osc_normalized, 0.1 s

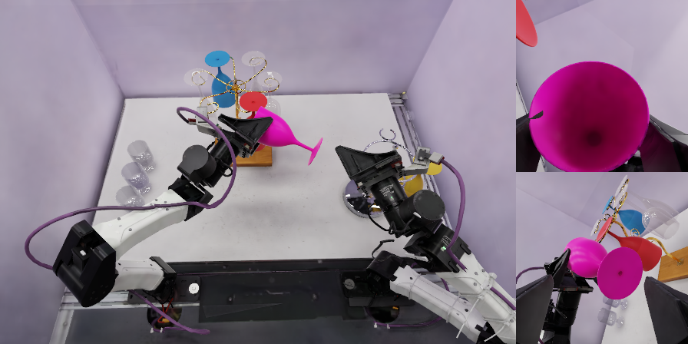R 194 -172 383, 93 33 16, 29 -41 -86, 90. L 300 10 369, 76 -60 25, -37 -9 92, 80. Camera -204 25 954, 53 0 -84, -2 -100 -2

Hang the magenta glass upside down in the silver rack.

[-0.009, 0.078, -0.001, 0.050, -0.001, 0.054, -0.99, 0.016, 0.035, 0.026, -0.048, 0.017, 0.011, 0.14]
